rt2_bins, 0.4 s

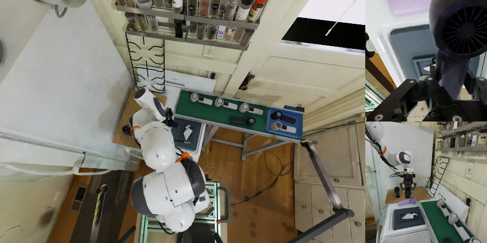R 439 105 157, -13 -36 -92, 94 -34 0, 39. Camera 132 -7 1152, 31 3 -95, 6 -100 -1

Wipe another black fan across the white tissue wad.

0 108 85 127 122 130 124 255
